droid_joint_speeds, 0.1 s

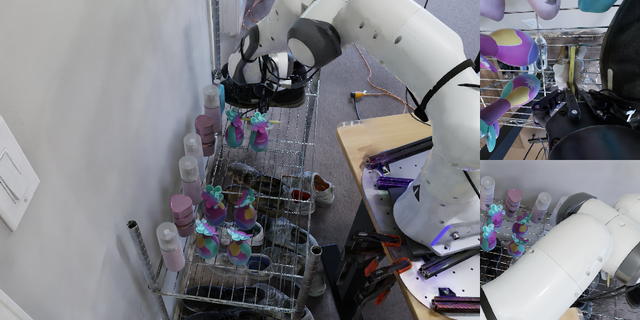R joints -48 73 -17 -82 39 144 107, 288 -565 -191, 2 11 -99, -24 -97 -11, 9. Camera 448 477 856, -5 -64 -77, -100 8 -1

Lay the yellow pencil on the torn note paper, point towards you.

[0.00, 0.01, 0.00, 0.00, 0.00, 0.01, 0.00, 1.00]
